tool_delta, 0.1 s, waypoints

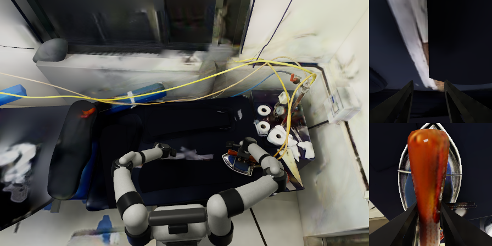R 320 1272 511, -1 100 -7, 32 7 95, 32. L -214 1321 538, -33 94 2, -4 1 -100, 44. Camera 1386, -2 86 51, 100 2 0

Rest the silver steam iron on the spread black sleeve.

R535494478494502490468 L500500500500500500501
